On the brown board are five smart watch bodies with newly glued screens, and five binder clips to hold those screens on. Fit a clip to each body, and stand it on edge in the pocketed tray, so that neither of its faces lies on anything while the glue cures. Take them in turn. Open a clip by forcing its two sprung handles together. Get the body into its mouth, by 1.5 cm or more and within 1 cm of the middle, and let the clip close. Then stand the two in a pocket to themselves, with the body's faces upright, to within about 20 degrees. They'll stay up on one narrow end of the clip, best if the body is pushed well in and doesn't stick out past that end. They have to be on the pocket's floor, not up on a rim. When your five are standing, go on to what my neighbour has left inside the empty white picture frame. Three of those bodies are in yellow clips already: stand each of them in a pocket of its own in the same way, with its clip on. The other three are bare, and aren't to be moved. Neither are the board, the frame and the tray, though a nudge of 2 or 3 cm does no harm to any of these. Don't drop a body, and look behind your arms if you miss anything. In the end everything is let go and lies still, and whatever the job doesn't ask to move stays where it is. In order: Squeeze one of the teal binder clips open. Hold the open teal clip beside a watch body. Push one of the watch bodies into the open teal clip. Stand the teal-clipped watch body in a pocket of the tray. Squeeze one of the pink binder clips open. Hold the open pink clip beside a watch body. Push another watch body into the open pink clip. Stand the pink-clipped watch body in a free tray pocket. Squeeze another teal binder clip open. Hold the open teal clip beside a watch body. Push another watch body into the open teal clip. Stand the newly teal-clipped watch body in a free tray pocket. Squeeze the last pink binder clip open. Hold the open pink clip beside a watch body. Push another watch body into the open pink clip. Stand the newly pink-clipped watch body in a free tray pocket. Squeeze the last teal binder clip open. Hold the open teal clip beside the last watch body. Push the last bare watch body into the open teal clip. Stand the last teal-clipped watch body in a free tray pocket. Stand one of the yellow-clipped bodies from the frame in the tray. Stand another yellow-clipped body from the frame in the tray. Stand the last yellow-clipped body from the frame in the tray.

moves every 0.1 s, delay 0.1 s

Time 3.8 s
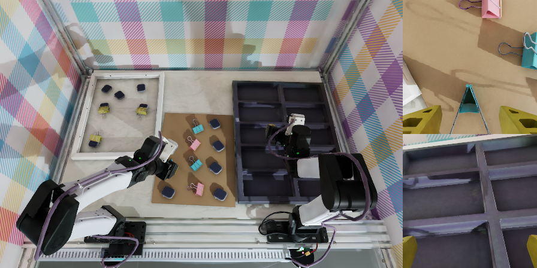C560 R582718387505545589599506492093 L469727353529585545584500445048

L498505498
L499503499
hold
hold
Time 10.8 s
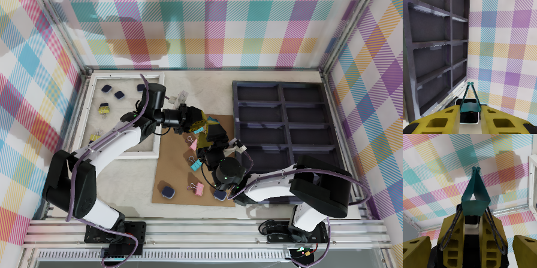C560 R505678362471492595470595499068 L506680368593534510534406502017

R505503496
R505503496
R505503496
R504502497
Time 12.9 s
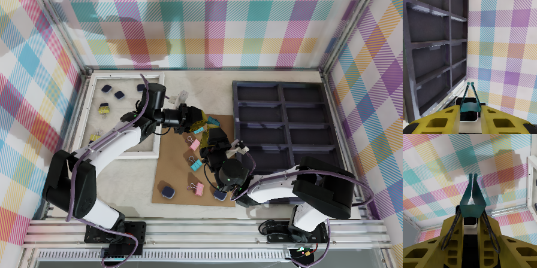C560 R506679361470492595470595499033 L506680368594534510534406502022

R500499500500500500478 L499501500499500500521
R500500500500500500484
R500500500500500500484
R500500500500500500484
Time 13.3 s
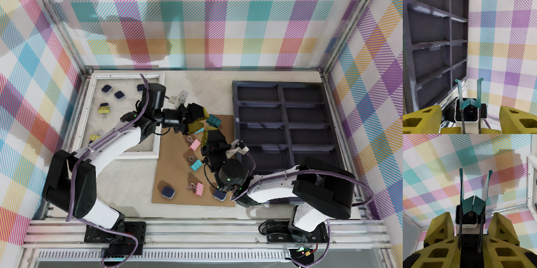C560 R506679361470492595470595499017 L506680368594534510534406502049

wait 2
L484495496
L467489494
R503512497500496479490 L461496483514509507520
R506524494500491459490 L465502469529519513520
R512540489498484439490 L490517456540532518510
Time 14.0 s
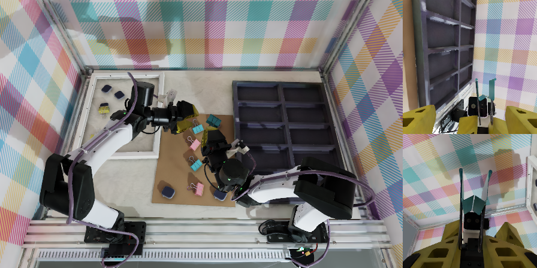C560 R507678361468493595476597499017 L495681370591538514539408499063

R514556485495478427490 L509530450544539520500
R515562481491473426490 L519539450546544520500
R517566477489469428490 L521545453546546520500
R520563473486464434490 L518549459545547519500
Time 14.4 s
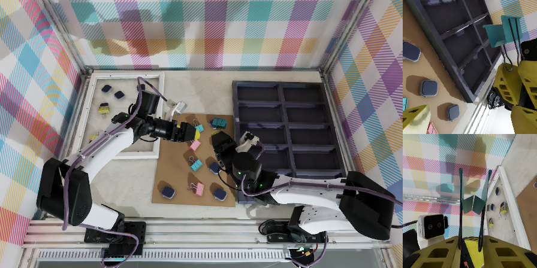C560 R513683358455515588529596499017 L497690357586552499544427448068

R520554470484460440490 L517552462543549518500
R519541466483453450490 L515552463541551516500
R519533462481448458490 L515549463540553514500
R521529460480443471490 L514545465537554512500
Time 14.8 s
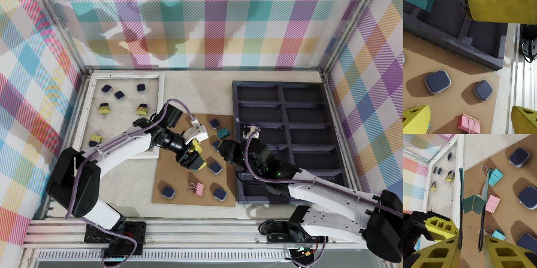C560 R520694354447552566573568505017 L504706345572568484515463409068

R521525458479439483490 L515542467534555510500
R524526465480444501490 L516535471527549507500
R526526470481449515490 L518528475522544505500
R528529473481465525490 L512515484514529503500
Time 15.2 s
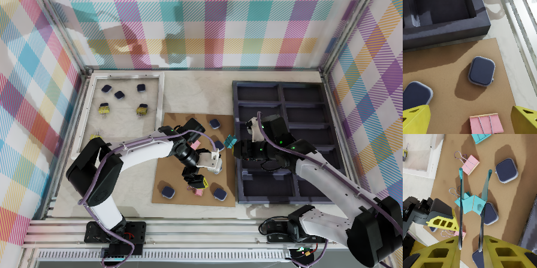C560 R531701351436571529576558527017 L509720334553581473467491406068

R526527477483478530490 L506505492508517501500
R511512478489486525490 L500498497504507501500
R499504477492489518490 L500496498501504501500
R490495478495491512490 L500496498
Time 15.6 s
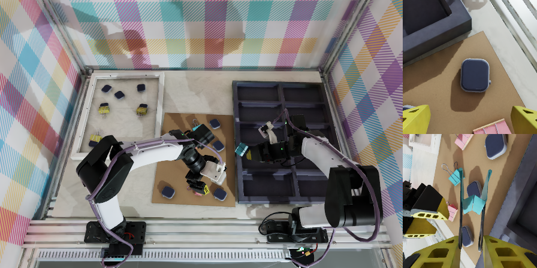C560 R542710351420559509559575530017 L511724331547584472450500414068

R491496482494494509490 L500496498
R494499484492496507490 L500497498
R495500484491497505490 L499499498
R496502486491498504490
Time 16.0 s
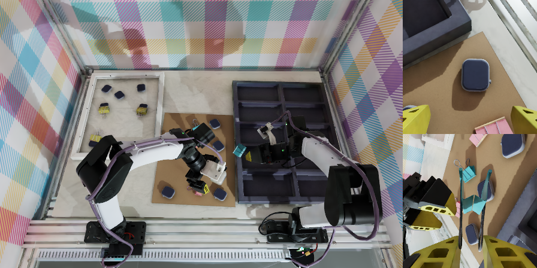C560 R541709349416554506552578535017 L511723331547584472448500414068

R497503489493499502490
R498503493495499501490
R499502496497500500490
hold
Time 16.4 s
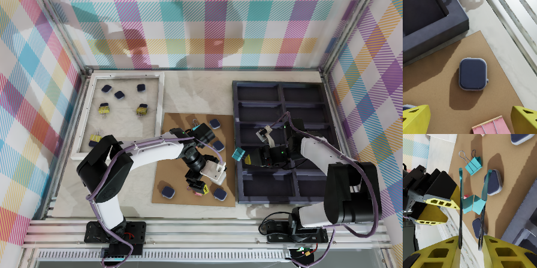C560 R540709346414552501549581531017 L511723331546584471448498414068

hold
hold
L512511499502500497500
L522522498504501495500
L523533492503501496500
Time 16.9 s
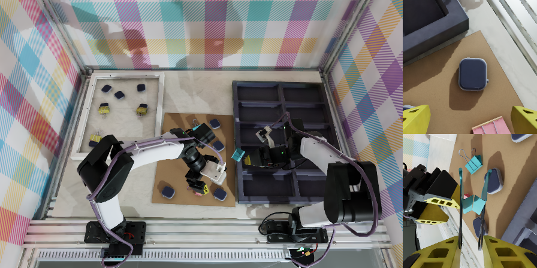C560 R540709346414551501549582530017 L512724331546584471448499415068

L518538486502501497500
L509531489501499499500
L506521496501498499500
L505514501501497499500
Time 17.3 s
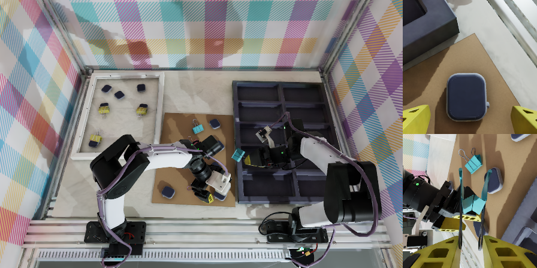C560 R540709346414551501549582529017 L516734326545584469444499417068

L503514501500497500500
L501512500
L500509499
L501506499
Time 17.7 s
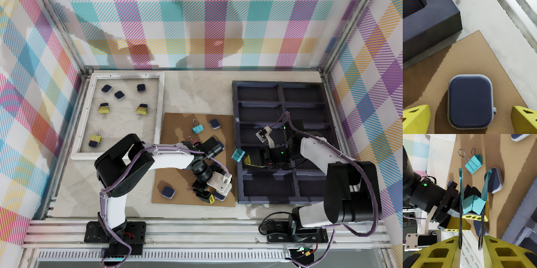C560 R540709346414551501549582529017 L516737326545584469445498417068

L501505500
L500505499
L500505499
L500505499
L500503499
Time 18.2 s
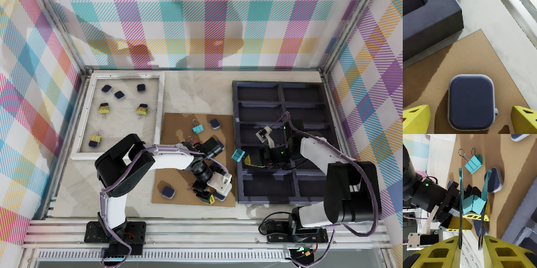C560 R540709346414551501549582529017 L517737326545584470446499416068

hold
L499502499
L498501499
L498501499
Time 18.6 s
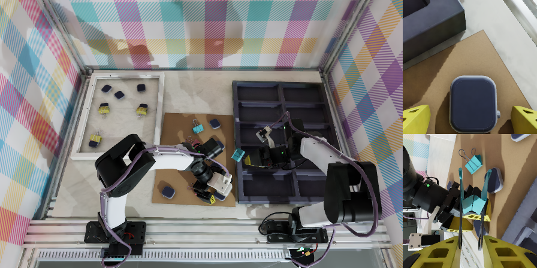C560 R540709346414552501550582529017 L517738327546584470447500416068

L498501499
L498501499
L498501499
L498501499
L498501498
L498501499499500501478
L498500499499500501478
L498500499499501501482
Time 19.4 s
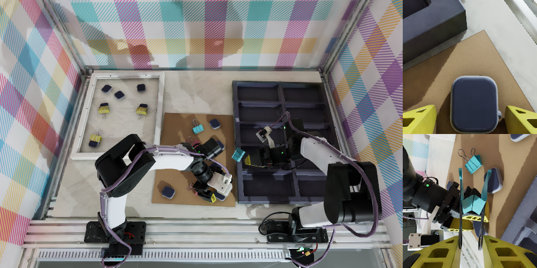C560 R540709346414552501550582529017 L517738327546584471447500415053

L498499499499501501493
L498500499499501501490
L498500499499501501493
R515500495502501501490 L499500499499501501488
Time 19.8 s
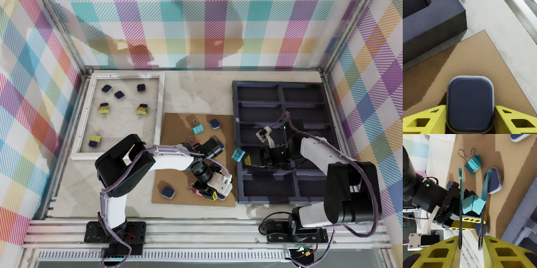C560 R540709346414552501550582529017 L517738327546584471447500415039

R530500491505502501490 L499499499499500501489
R510500486506502501490 L501482500501500499489
R479499480505501501490 L503466501502500497490
R456498480505499505490 L495449508503502496490
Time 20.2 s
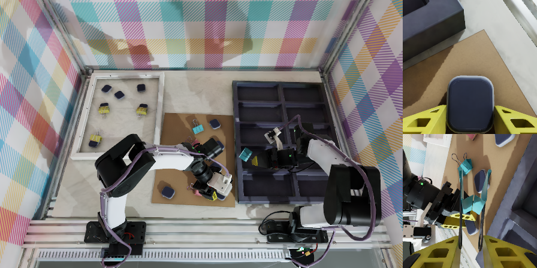C560 R544710343415552507551580532017 L516738326545584470447498415038

R456496496504503508490 L489433517504503493490
R474496513502507507490 L477436539512506482490
R487494520501507505490 L463450556517508474490
R496492520503506503490 L471464567524512469490
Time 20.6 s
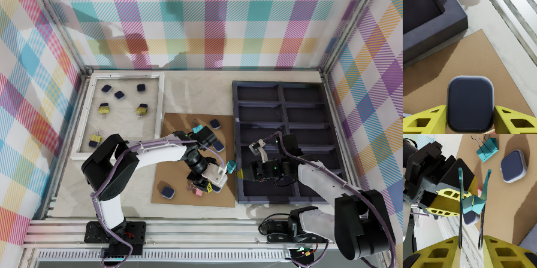C560 R532711336412548504546581535017 L510725333548583472447503416038

R498494514502504502490 L488472569530516467490
R499497510502503501490 L519472563533518467490
R500498509 L543471561535518468490
R500499507 L552470541528515473490
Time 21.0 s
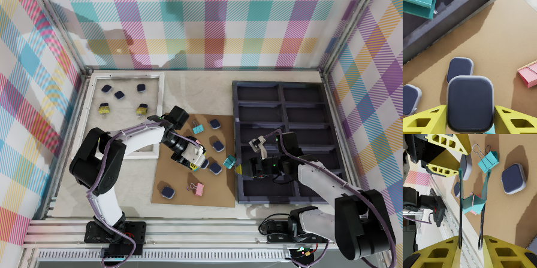C560 R531710339412546508546582534017 L502722353563576483444528422038

R500500504 L550467521522512478490
R500500502 L538468508515509483490
L528472507512507486490
L519474512510504488490
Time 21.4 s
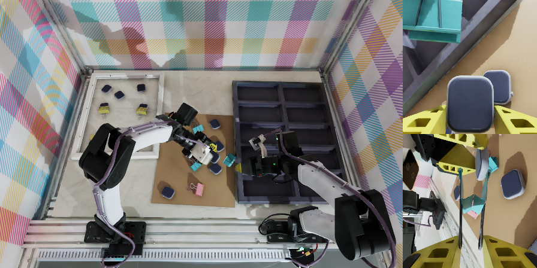C560 R531709340412546509546582535017 L512720357570570485441544432038

L516476513510503489490
L515476513509503489490
L514477513509502489490
L513479512508502490490
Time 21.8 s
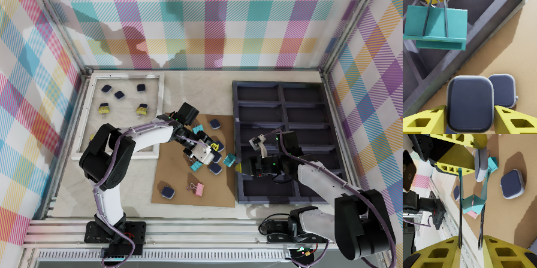C560 R531709340412546509546582535017 L514719357571569486441547434038

L510484509507501493490
L506488506505501495490
L503492504504500497490
L501494502
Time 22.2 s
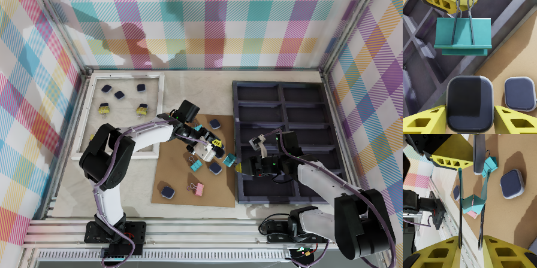C560 R531710340412546509546582535017 L516715359576564488444554437038

L500496501
L499497500
L499497500
L499497499
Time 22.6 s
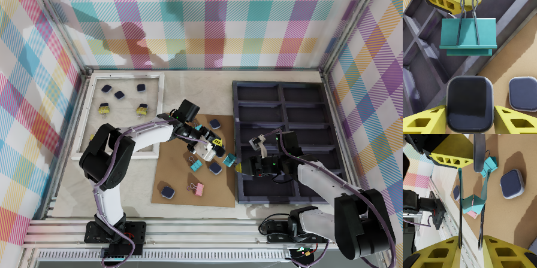C560 R531710340412546509546582535017 L517715360576564489444555438038

L499498499
hold
L498501499
L498503499
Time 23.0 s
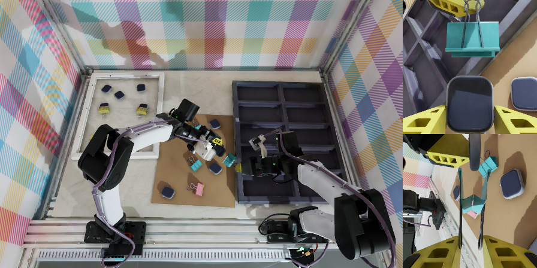C560 R531710340412546509546582535017 L517713360577563489445557439038

L499503499
L499503499
L499503499
L504501495498501500490
L509499490496501499490
L513499487496502499490
L516498484495502499490
L515498485496502499490
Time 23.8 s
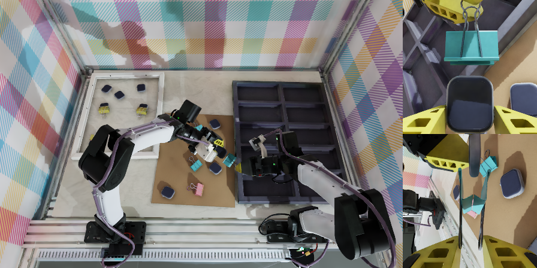C560 R531710340412546509546582535017 L519713358577563487444556439038

L514497487496501499490
L511497491497500500490
L509497494
L506497497
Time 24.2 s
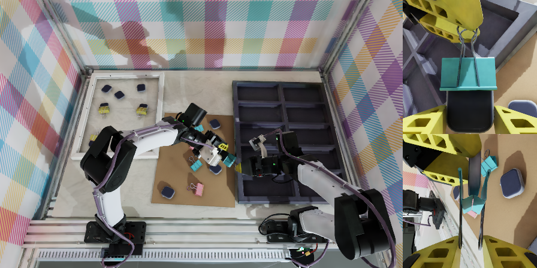C560 R531710340412546509546582535017 L522713354576563484442554439038

L504497500
L504497501
L504497501
L504497501
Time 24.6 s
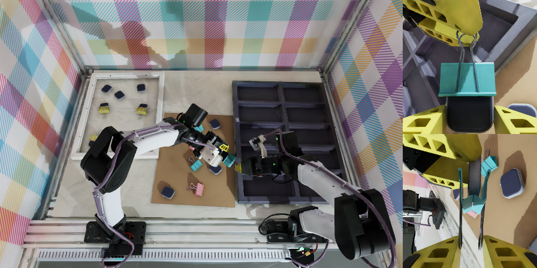C560 R531710340412546509546582535017 L523713353576563483442553438038

L503497501
L503498502
L502498503
L501498502
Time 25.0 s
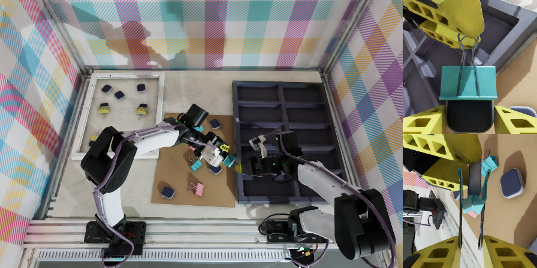C560 R531710340412546509546582535016 L523713353576563483443553437038

L501498502
L501499502
hold
hold
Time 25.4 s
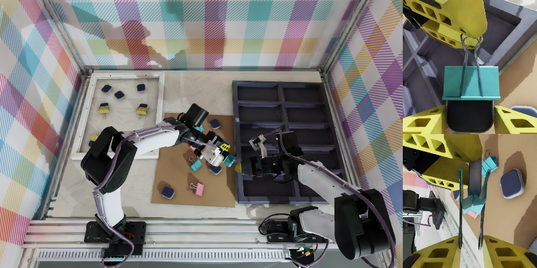C560 R531710340412546509546582535016 L523712353576563484443553437038

hold
hold
R500500500500500500538
R500500500500500500538
R500500500500500500527
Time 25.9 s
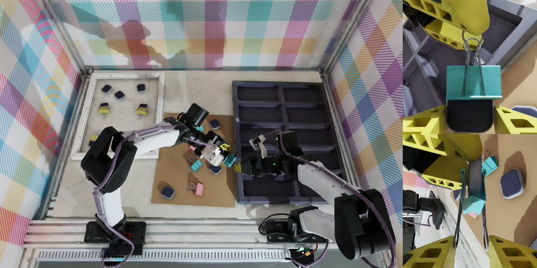C560 R531710340412546509546581535039 L523712353576563484443554438038

hold
hold
hold
R495500510497498498500
R490499520495497497500
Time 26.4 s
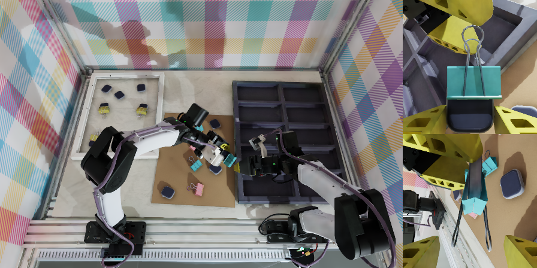C560 R531710340412546509546582535053 L523712353576563484443554438038

R487498528493497495500
R486499526494496495500
R491501513495497496500
R496504502496498497500
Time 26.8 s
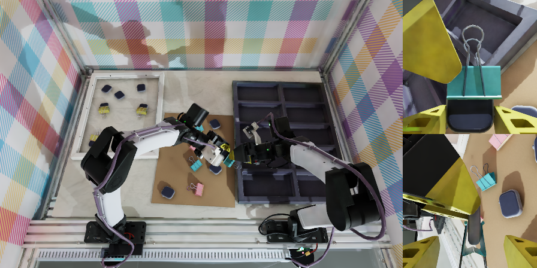C560 R527708350413549504548582532053 L523712353576563484443554438038

R500505494497499497500
R500505494497499498500
R500504495
R500503496
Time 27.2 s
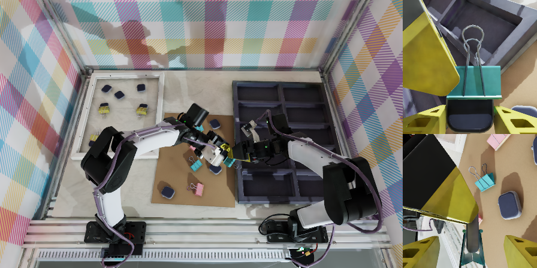C560 R527708351414551502549582530053 L523712353576563484443554438038

R500503497
R500502498
hold
hold
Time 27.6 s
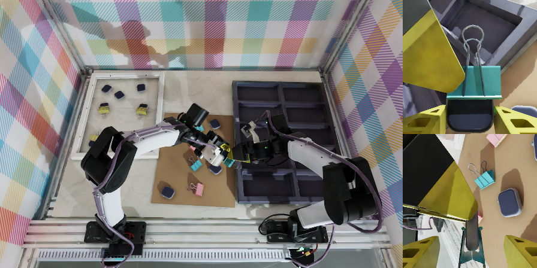C560 R527709350414551501549582530053 L523712353576563484443554438038

hold
hold
R500500500500500500460
R500500500500501500460
R500500500500500500477
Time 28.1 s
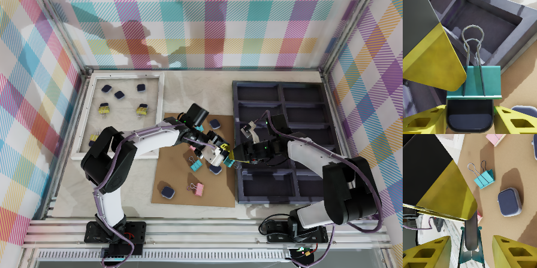C560 R527709350414552501549582530026 L523712353576563484443554438038

R500500500500500500491
R500500500500500500491
R500500500500500500491
L500500500501501501533
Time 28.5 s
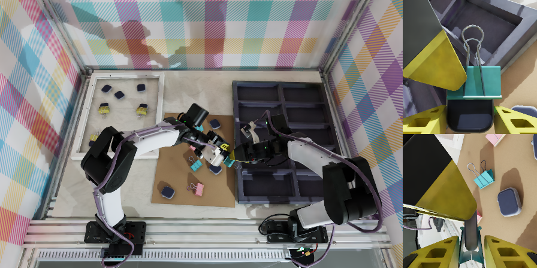C560 R527709350414552501549582530019 L523712353576563484443554438038

L500500500501501501533
L499500499500500501520
L498503498
L498504498
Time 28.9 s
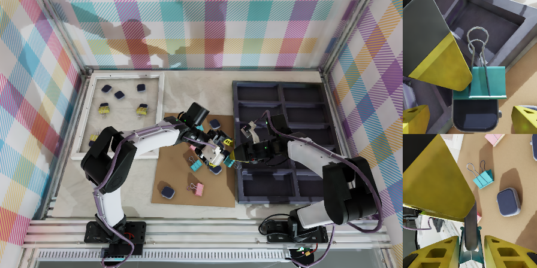C560 R527709350415552501550581530019 L524711354577562485443555438069

L498503497
L485499504
L472494511
L461490512495498507500
L455485512491495511500
R515498513497509493490 L462493490482488525500
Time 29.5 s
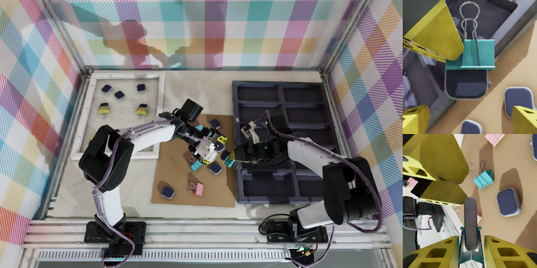C560 R527709350415552501550581530019 L517712358574566486442551436069

R530497526494518485490 L468507470474481540500
R549494543491529475490 L467520458473471553500
R564493553489538468490 L464526455475464561500
R573497554486543465490 L462528459484459562500
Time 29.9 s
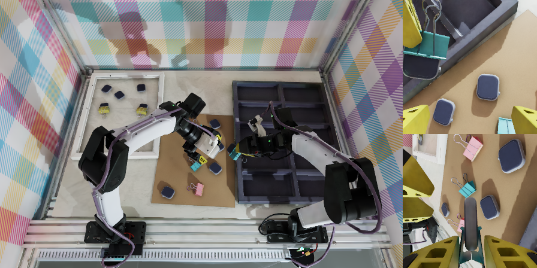C560 R535707359424563512564575517019 L511710353552583483441521422069

R578503551483546463490 L462528465493458561500
R581510549482549463490 L467530467504461557500
R583512548484550462490 L471528467512465554500
R594511547488557458490 L476525469516473545500
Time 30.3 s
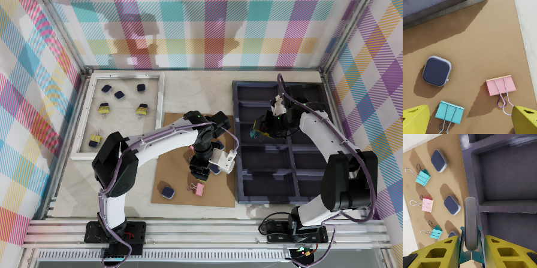C560 R555705377457586528585549478019 L507716339509599490465493407069

R605509547492563454490 L481522472518480537500
R606507547497562454490 L480515487514486526500
R602505546502558455490 L480509499509489518500
R594505545505551458490 L481504506506491512500
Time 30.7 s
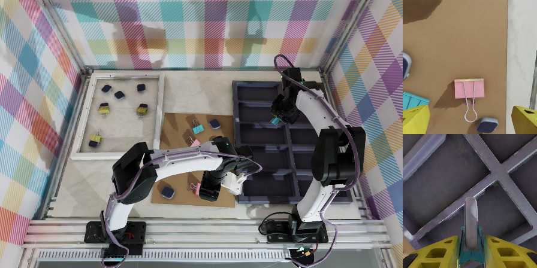C560 R579709395509596528573513433019 L506721328481598502478498403069

R587503544508547459490 L483503508504493510500
R575503539509538465490 L484504506502495509500
R564502533509531470490 L485504505502496509500
R546497515506521478490 L487504504501497507500
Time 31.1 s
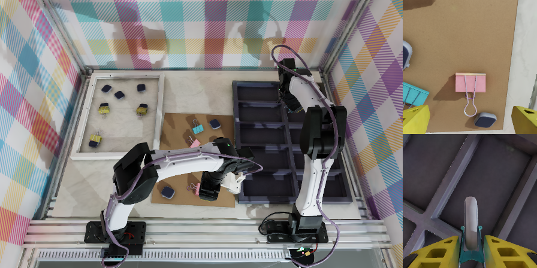C560 R599714412548585522544499410019 L504721329477597505482500402069

R533491504504514484490 L491503502501498505500
R523489495502509488490 L495502501
R519489496501507490490 L498501500
R518490496501506491490
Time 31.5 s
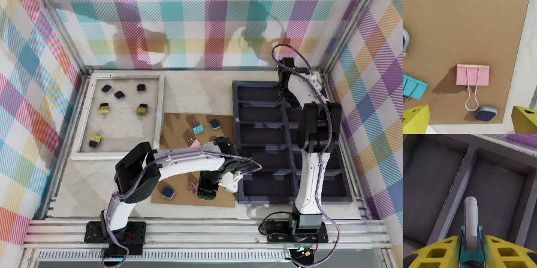C560 R604715415557580519534498406019 L501721330472596505485501401069

R517491496501506492490
R515493496500505493490
R512495497499504494490
R508497498499502496490
